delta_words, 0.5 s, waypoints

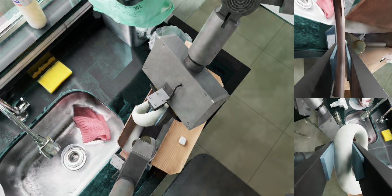R 23 539 150, -36 87 -34, -55 10 83, 25. L -28 732 84, 12 88 46, 43 -46 77, 11. Camera 940, 0 94 33, 100 0 0

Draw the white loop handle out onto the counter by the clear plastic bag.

R right 12 down 3 away 19 tipaway 16 cw 6 tipright 2 close 25 L left 1 up 1 tipaway 0 close 1
